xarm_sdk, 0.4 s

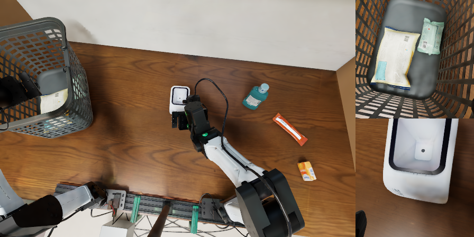R 360 -60 99, 65 30 -69, 24 -95 -18, 97. L 282 428 340, 52 30 -80, 54 -84 4, 96. Camera 66 -46 800, 36 2 -93, 8 -100 1
right.set_servo_cartesian([359.9, -60.0, 98.8, -165.3, -44.1, 3.9])
right.set_gripper_position(850)
left.set_servo_cartesian([282.3, 427.6, 340.3, 177.4, -36.8, 34.3])
left.set_gripper_position(846)

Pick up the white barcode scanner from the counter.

right.set_servo_cartesian([375.6, -53.8, 109.6, -164.0, -46.4, 0.8])
left.set_servo_cartesian([318.3, 477.9, 354.5, 179.9, -33.8, 36.7])
